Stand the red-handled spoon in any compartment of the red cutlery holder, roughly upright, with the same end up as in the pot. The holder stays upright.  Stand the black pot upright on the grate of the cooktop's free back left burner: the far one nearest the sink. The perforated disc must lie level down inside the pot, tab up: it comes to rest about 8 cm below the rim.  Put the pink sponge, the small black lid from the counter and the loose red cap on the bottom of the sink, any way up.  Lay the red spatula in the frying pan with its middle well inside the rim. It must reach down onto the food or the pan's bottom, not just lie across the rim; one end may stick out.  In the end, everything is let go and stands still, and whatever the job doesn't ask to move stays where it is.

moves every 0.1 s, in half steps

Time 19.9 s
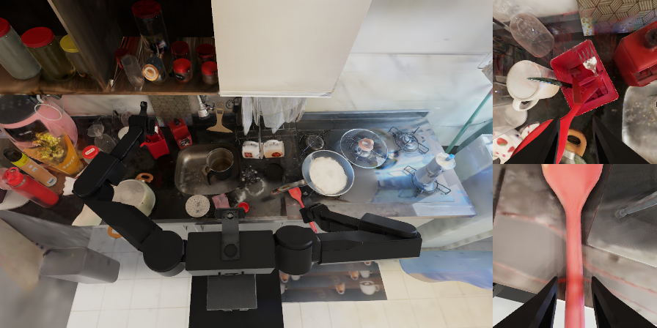C560 R579803355495595531593493536027e634713309 L387752436479587544598520507033e370708342

R500498504502498498465
R498498504502498500480
R500498502500500500484
R502498500500500498484
R500498502502500500484
R505476488502496500490
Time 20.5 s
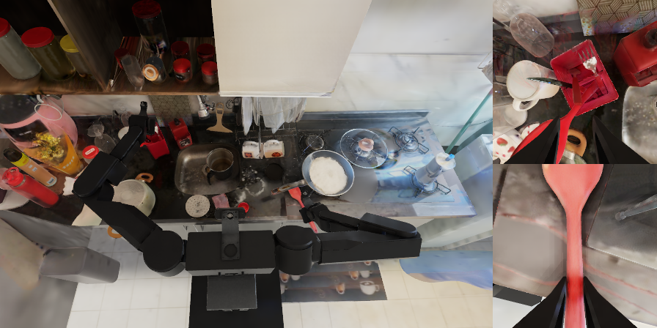C560 R579803355494595532593493537017e634711307 L387752436479587544598520507033e370708342

R511454472500492500490
R528430453502486498490
R541420442504480498490
R548410452506474498490
R554406464506472496490
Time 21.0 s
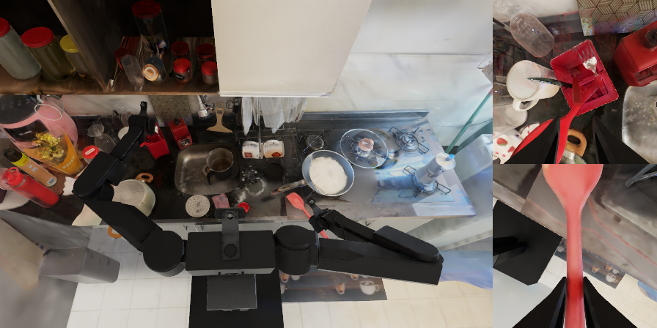C560 R584789340485596525582497557017e632694287 L387752436479587544598520507033e370708342

R560402499508474494490
R563400523508474494490
R547436530508488494490
R531472523508502494490
R508492504
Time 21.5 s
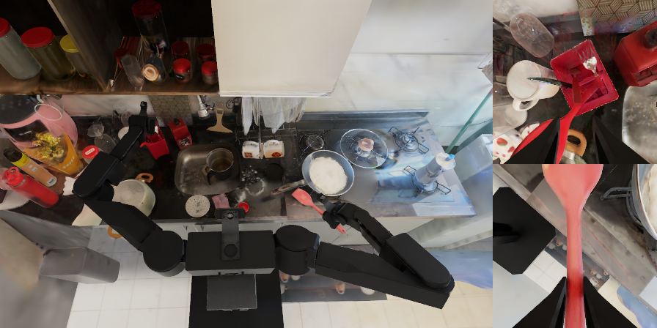C560 R592775343483595527571493570017e626684273 L387752436479587544598520507033e370708342

R502492502
R504494502
R502494502
R502494500
R502496500
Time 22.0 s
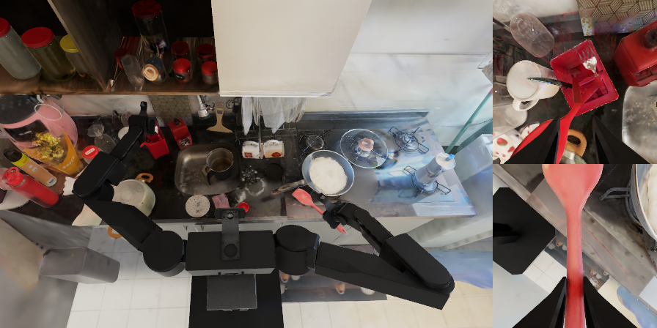C560 R592774343484595527572493569017e626684272 L387752436479587544598520507033e370708342

hold
hold
hold
R521494521
R542488540500496500490
R557486557502496496490
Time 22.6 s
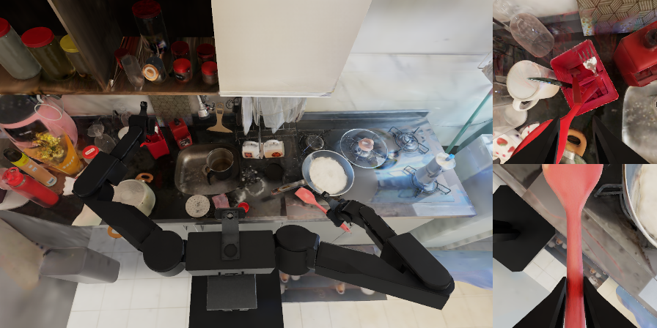C560 R597772345483595525570494571017e626684272 L387752436479587544598520507033e370708341

R555488561502496498490 L517510477500510500500
R551490560500494500490 L534520456498518502500
R555490559500496498490 L545528444496522502500e480500467
R553492557 L553536444496524502500
R550492554500498498490 L555538438494524502500
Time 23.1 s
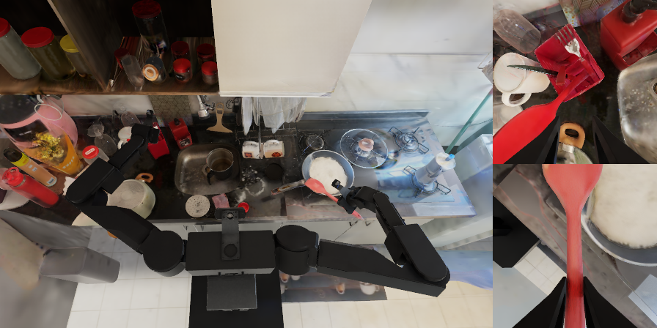C560 R609769357483596524566493574017e630690279 L394755426483586547597522494033e366708335

R552492554500496498490 L555534438496524502500
R532496542 L538530458496516500500
R532498542500500500490 L538534456494516502500
R534496544498494498490 L540532448496520502500
R541496562500496498490 L549540436494524502500
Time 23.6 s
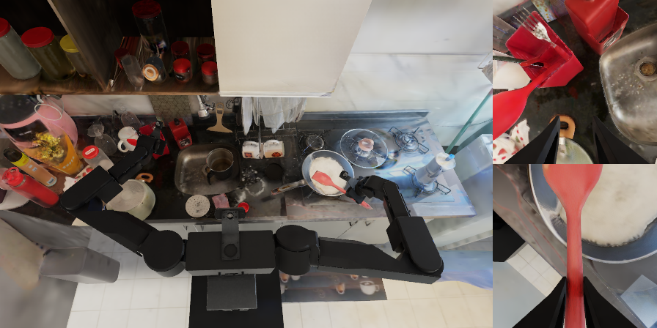C560 R619766367484596523563492578017e632696286 L403759415490587549595523480033e363709330

R528500543 L534534454494516502500
R520504547498500500490 L538530458496516502500
R516510553494496496490 L540530450496520502500
R510514577498498498490 L549540434494524502500
R502512550 L532530453496516502500
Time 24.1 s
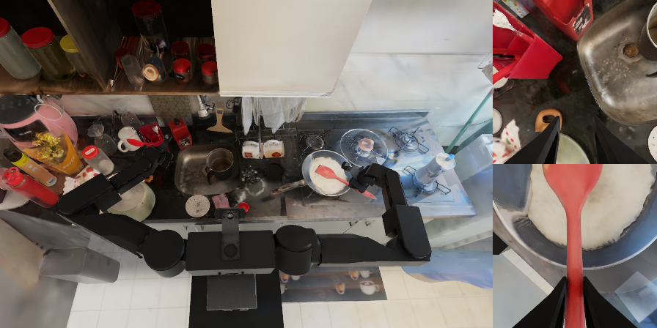C560 R624768378487597518561493579017e634705297 L411765405495588548591524466033e361711326

R496512542500500500490 L536528454496516502500
R492520538496500496490 L540530450496520502500
R484528551498500496490 L551540432492524502500
R478524539 L534530452494516502500
R491520518 L534526454496516500500
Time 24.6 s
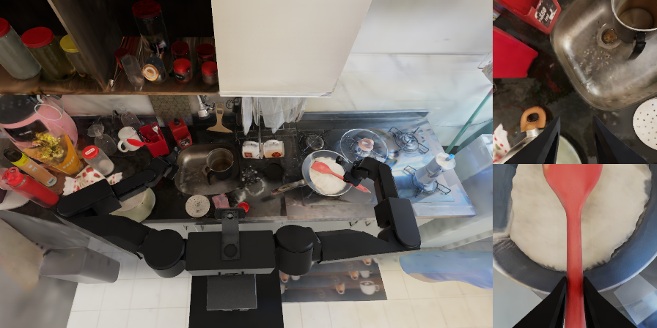C560 R621773386489598516560494580017e634712305 L420769395501588547585525453033e361712325

R502524506 L538530448498518502500
R504532500 L547540432494522502500
R502528498 L538530448492518500500
R502526496 L534526454494516502500
R502524498 L538528448496518502500
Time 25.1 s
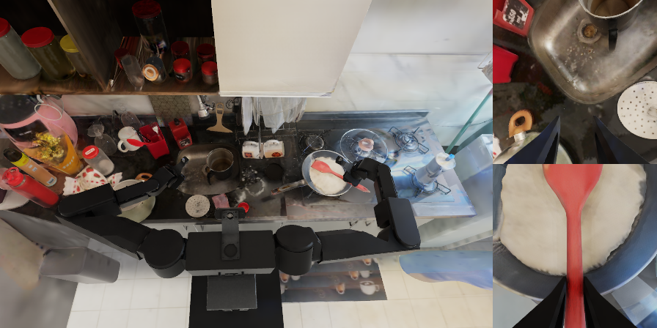C560 R622774387489598519561491579017e634712306 L427774386505588547578526443033e360713325

R502524496 L543532442494520500500
R500522496 L547532440494522500500
R500520496 L547530442496522502500
R500518496496498498519 L551532438492522502500
R500516494496498498519 L553530440492522500500
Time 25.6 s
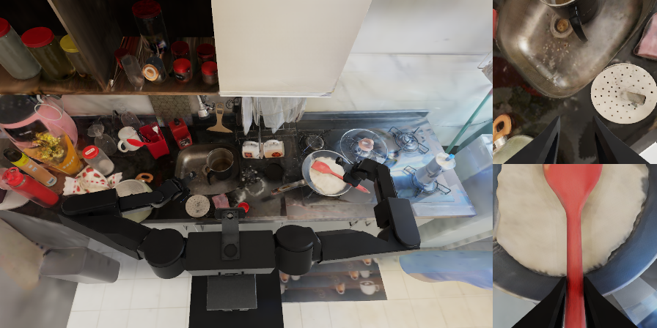C560 R622775387489598519561491579024e634712306 L436780373510590543566527430033e361717326

R502514496496500498516 L550524452496522500500e511536523
R502514496 L544526452494518500500e509536518
R500484496 L540518462494514498500
R498452496 L537512470496516498500
R494444506 L527510477498512498500
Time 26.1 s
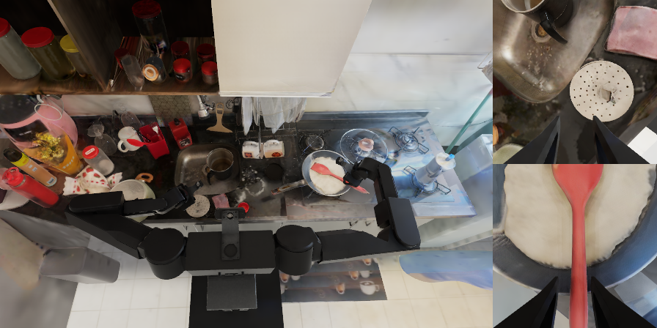C560 R623773386491598515561494579033e634712306 L442784366513590541559526424033e363722330

R496444510 L523514477496508498500
R494448506 L523512479496508498500
R496446508 L523512479496508498500
R496454508 L521510483496508500500
R496466506 L519508485496508500500
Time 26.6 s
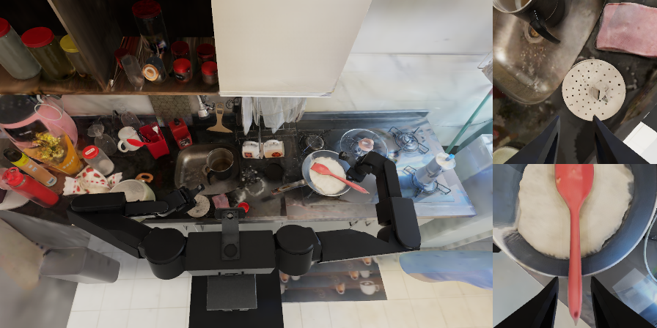C560 R622764386491598515561494579033e634712305 L443785363514591540557526422033e363723331

R494472506 L521508485498508498500
R496474504 L519508485498506498500
R496474506 L521510481496508498500
R496474506 L521508483496508498500
R496478506 L519508485496506500500
